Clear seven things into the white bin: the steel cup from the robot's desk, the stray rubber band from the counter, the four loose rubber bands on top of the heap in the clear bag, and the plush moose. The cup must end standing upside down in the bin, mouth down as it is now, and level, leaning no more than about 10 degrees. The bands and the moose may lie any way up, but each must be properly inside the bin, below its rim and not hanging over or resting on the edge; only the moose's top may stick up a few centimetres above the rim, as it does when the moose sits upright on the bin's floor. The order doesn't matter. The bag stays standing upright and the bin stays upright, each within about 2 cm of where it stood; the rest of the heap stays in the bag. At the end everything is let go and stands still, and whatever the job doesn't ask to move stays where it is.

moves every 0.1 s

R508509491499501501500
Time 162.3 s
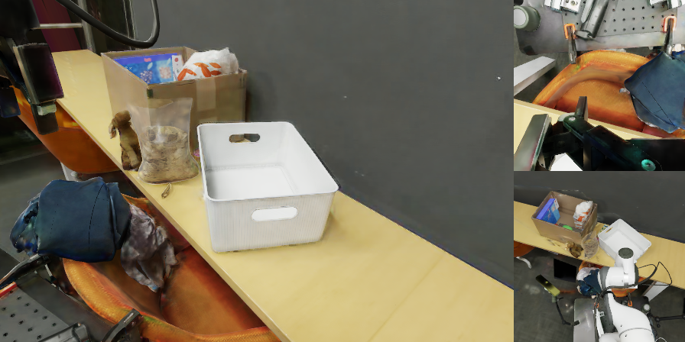C532 R424551346498600493415503553089e365463249

R517518482498503502500
R524524476498504502500
R530528472498504502500
R533530471498503502500
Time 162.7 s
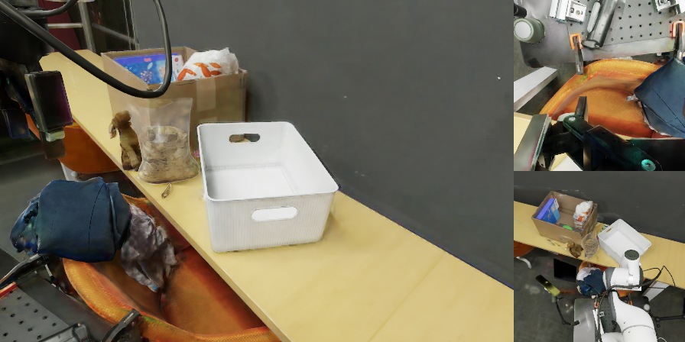C532 R429558339495599490418501558089e365462250

R532530472498502502500
R532530472498502502500
R533530472497502502500
R532529472497502501500
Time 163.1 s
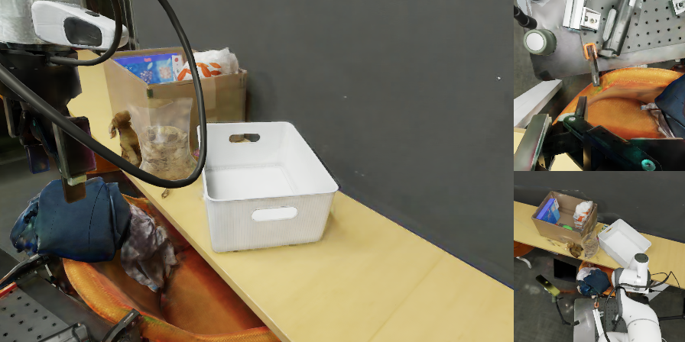C532 R437566331491599488421500562089e368461254

R533529472497502501500
R533530471498502501500
R532529472498502502500
R532530471498502502500
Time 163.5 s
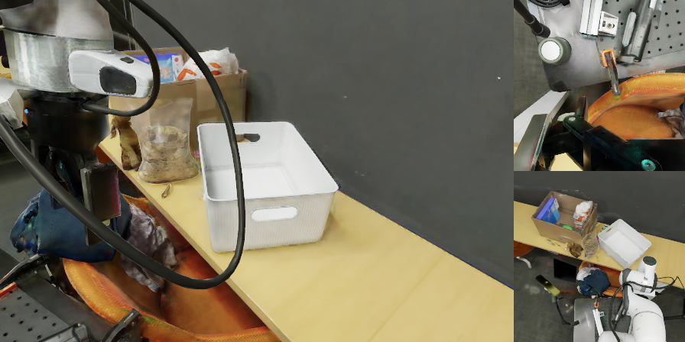C532 R445575323487598486424500565089e372459258

R533530471497502502500
R532529471497502502500
R533530471497502502500
R534529471497502502500
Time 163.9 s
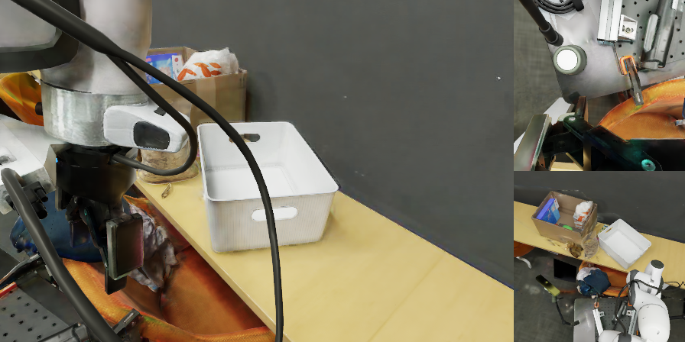C532 R452583314483597484427499568089e379458264

R535528472497502502500
R534530472496502502500
R533533471496502502500
R531534472496502502500
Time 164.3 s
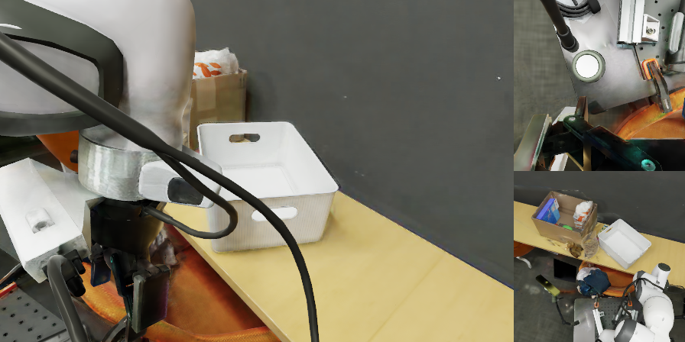C532 R458591307480596483430498571089e386458270

R526537472497501501500
R522538474
R518535477498499500500
R513531481
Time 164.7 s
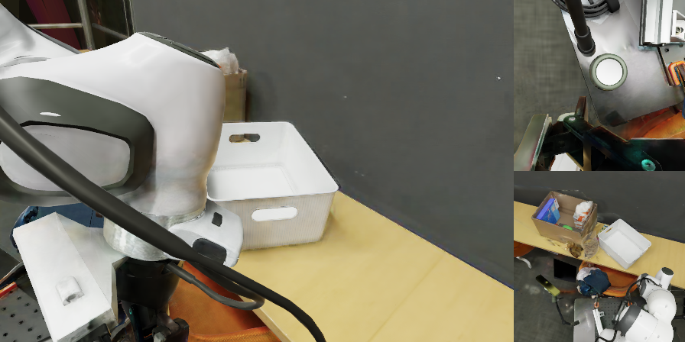C532 R463603299478596480432499573089e396460277

R510527485
R508522488
R506515491
R504512493
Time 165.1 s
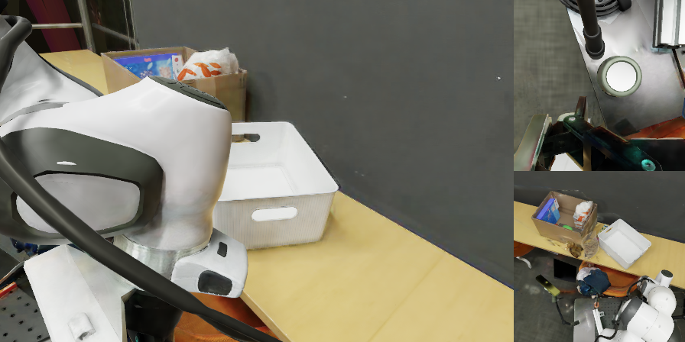C532 R464609296478595479432500573089e401461281

R503510494
R503510494
R502510494
R501510493
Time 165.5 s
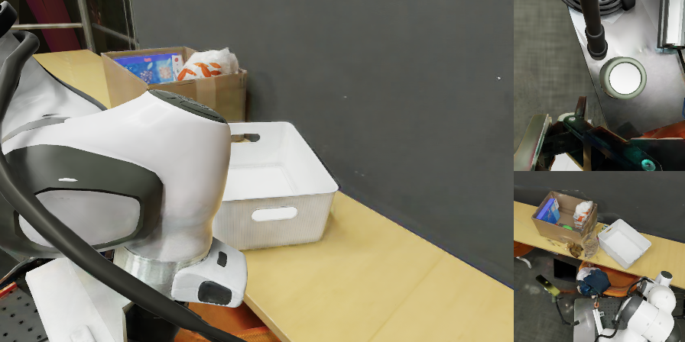C532 R464612295478595478432501573089e402462283

R501510494
R501508495
R502506496
R502503497
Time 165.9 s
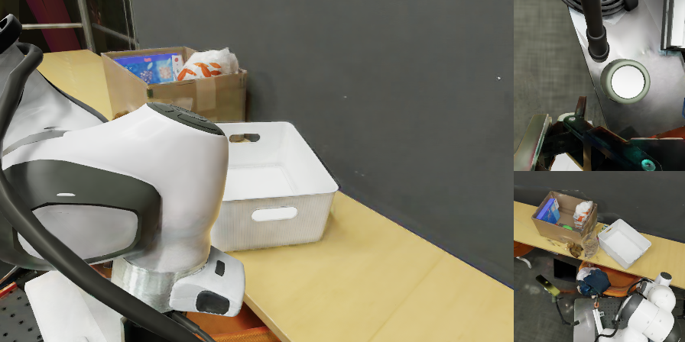C532 R464614294478595478431501573089e403463284

R503502498
R503501498
R503501498
R502501498
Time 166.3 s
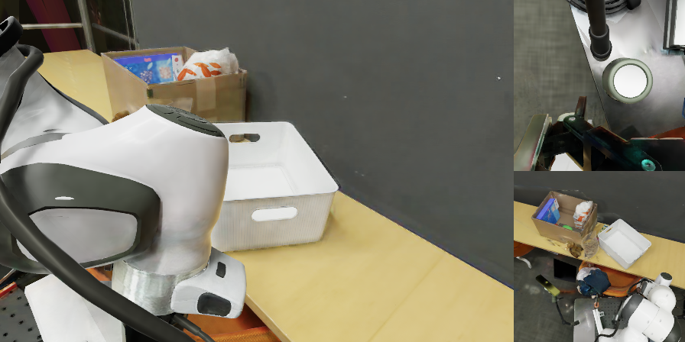C532 R464614294479595479431501572089e404463284

hold
hold
hold
hold
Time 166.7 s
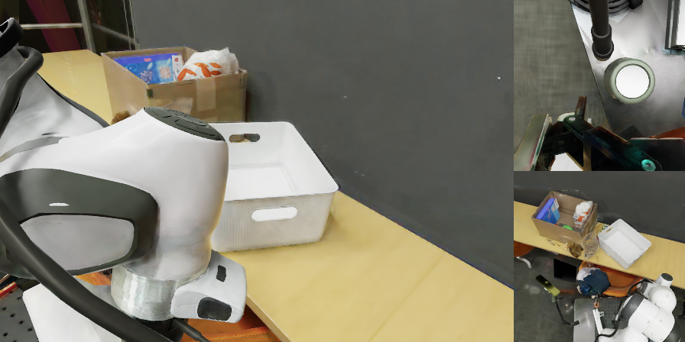C532 R464615294479596480431500572089e404463283

hold
R495513499
R491523498
R490527497
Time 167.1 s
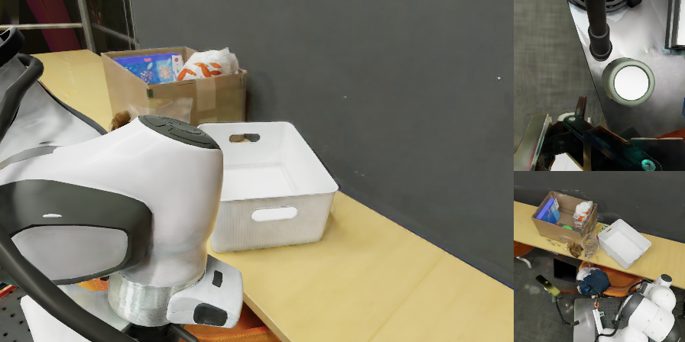C532 R464616294479596480431500572089e404463284

R491529495
R493526496
R496523497
R497518498
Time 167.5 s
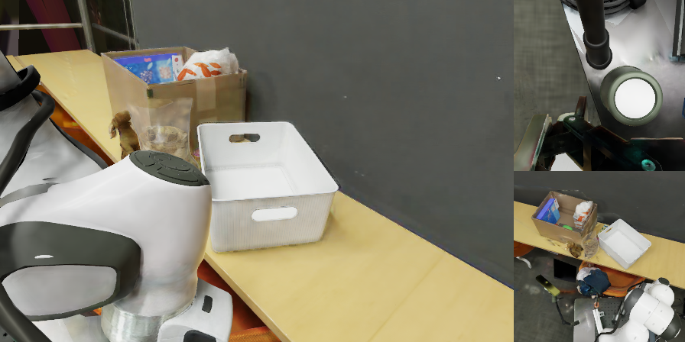C532 R461624292479596480431500573089e409465288

R498515499
R498512500
R498511500
R498510501
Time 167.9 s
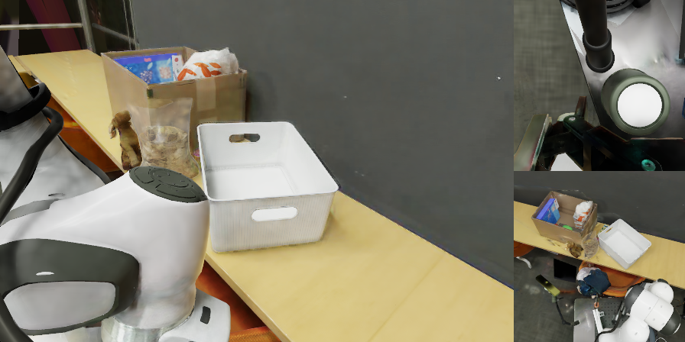C532 R460628291479596480431500572089e412467290

R497511501
R497511500
R498509501
R498506501
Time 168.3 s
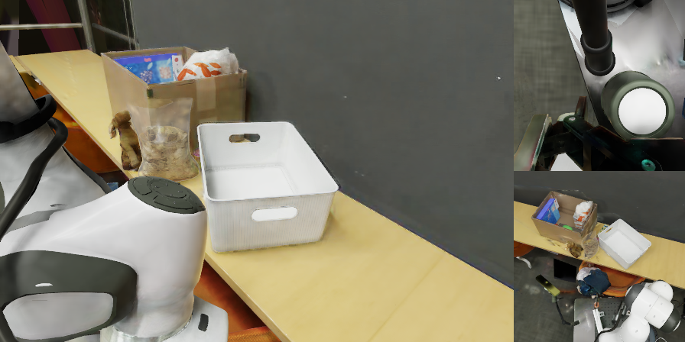C532 R460630290479596480431500572089e414468292

R499503502
R499502503
R500501503
R500501503
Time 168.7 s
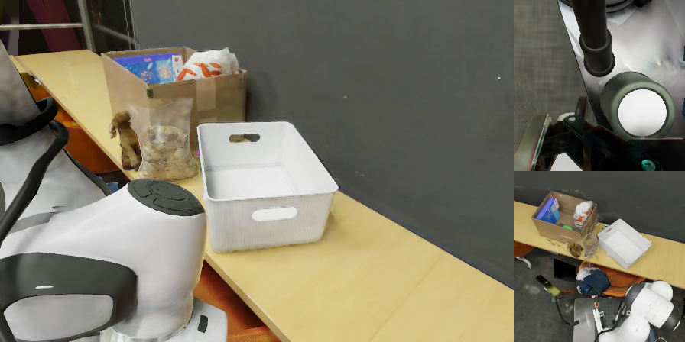C532 R460631290479596480431500572089e414469292

R500501502
hold
hold
hold
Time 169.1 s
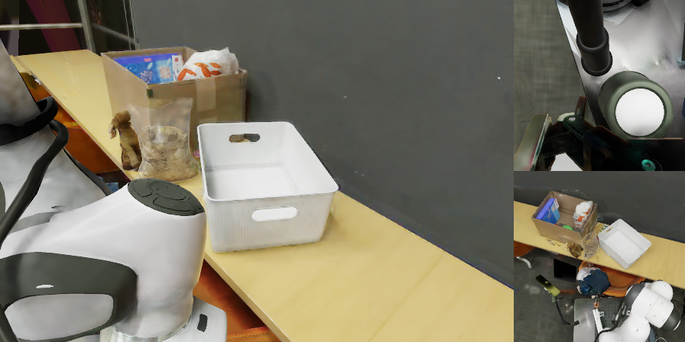C532 R459631291479596480431500572089e414469292

hold
R501500500500500500460
R501500500500500500460
R501500500500500500460
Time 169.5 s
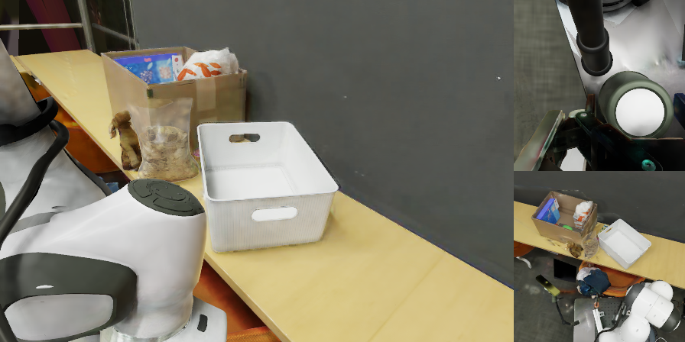C532 R459631291479596480431500572070e414469292

R501500500500500500460
R501500500500500500460
R500500500500500500460
R500500500500500500460
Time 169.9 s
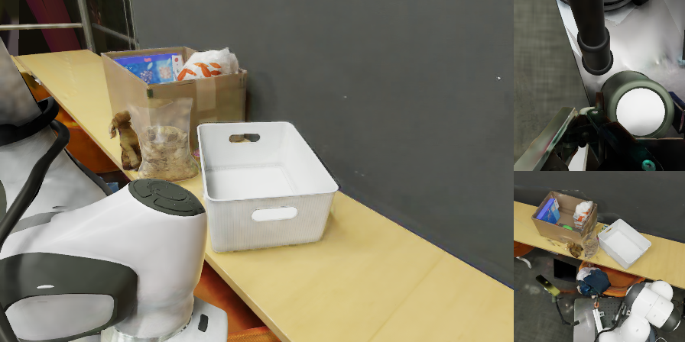C532 R460631291479596480431500572060e414469292

R500500500500500500460
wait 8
R501477504
R502455509
R504434518
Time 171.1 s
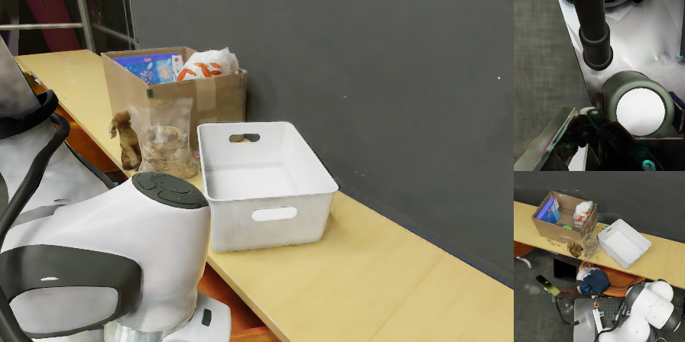C532 R461628292479596480431499572060e412467290

R503419525
R504418535499504500490
R504423541498507500490
R504440543497509500490
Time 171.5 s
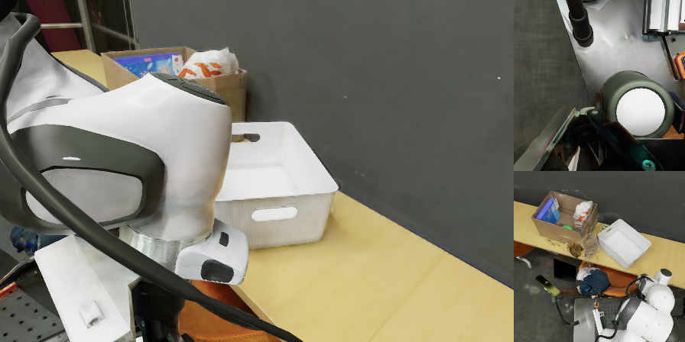C532 R465607304479596483432498574060e400462282

R504455543497509500490
R503467542497510501490
R500478529497508502490
R502481529496508502490
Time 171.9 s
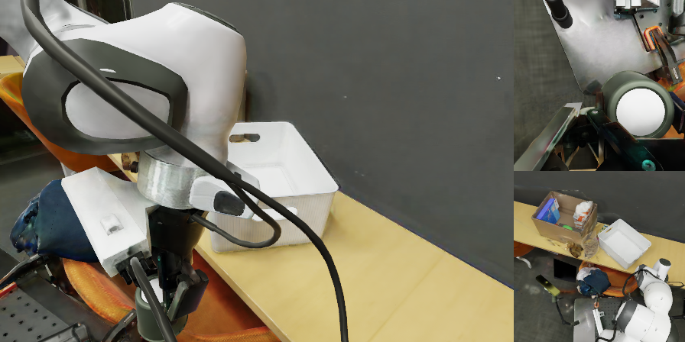C532 R467598316479596485437498578060e398461282

R504482531496509502490
R506481538496510502490
R505485530496508502490
R505485532496507502490
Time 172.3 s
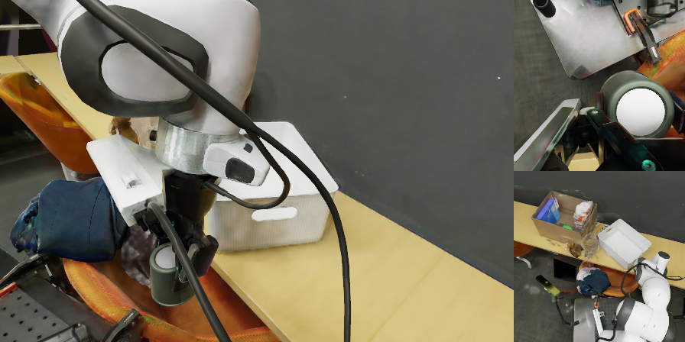C532 R470593326478596486442498581060e399462285

R506485534496508502490
R508483539496509502490
R506485530496508502490
R506486532495508502490
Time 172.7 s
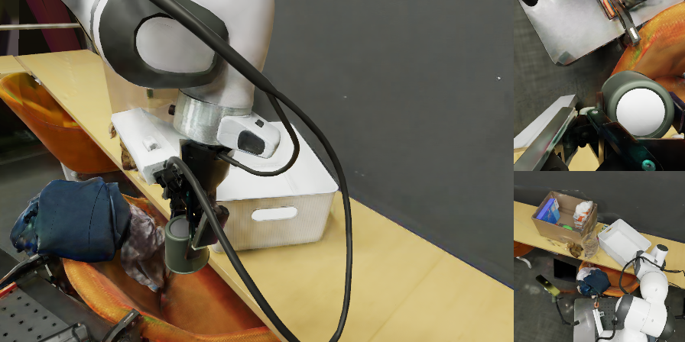C532 R472590337477596488446497584060e401463290

R507486534495508502490
R508485540496509502490
R506488532496508502490
R507489533495508502490
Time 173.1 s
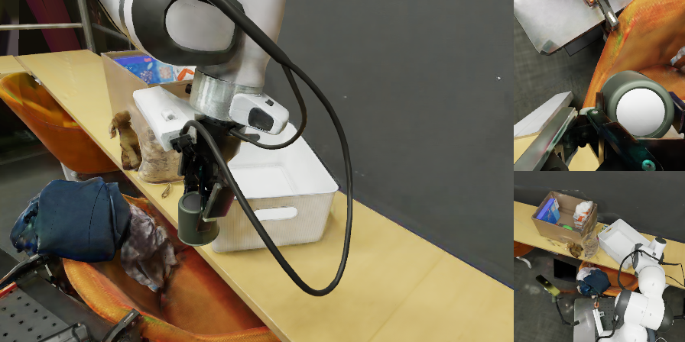C532 R475587346476596489450497586060e404465294

R507489535495509502490
R509488540495510502490
R507490532495508501490
R507491533495508501490
